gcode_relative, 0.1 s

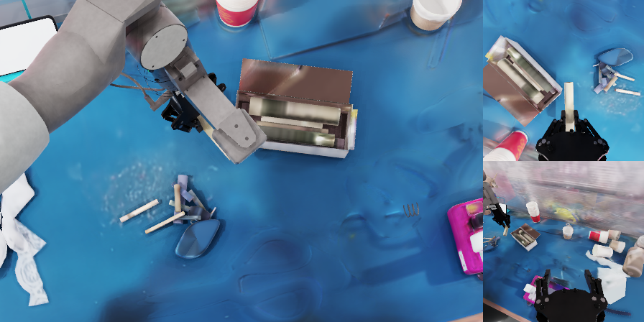R 265 -438 262, 76 32 -57, 38 -93 -1, 70. L 449 37 69, -16 -14 -98, -50 86 -4, 16. Camera 164 36 973, 23 -4 -97, -18 -98 0

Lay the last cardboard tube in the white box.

T2 G91 G1 X2.9 Y-15.3 Z0.6 A-0.2 B-0.3 C4.4 S10.7
